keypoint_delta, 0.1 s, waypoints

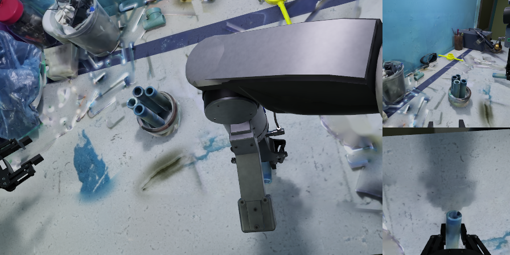R -86 632 116, 0 99 -16, -100 0 -3, 23. L -502 524 145, 71 36 61, 65 0 -76, 43. Camera 685, -32 91 28, 94 33 0

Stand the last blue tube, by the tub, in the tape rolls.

R490493537462492459508492471 L500499500502502497496502504
